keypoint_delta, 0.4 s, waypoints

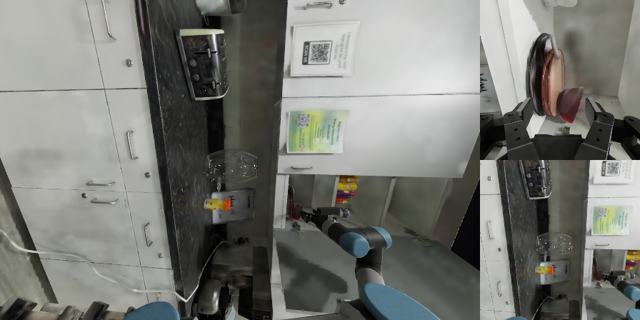R 770 -300 -434, 97 22 -12, 21 -98 -3, 62. Camera 326, 98 9 -20, 9 -100 0

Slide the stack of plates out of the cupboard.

R549562489494508490499510489
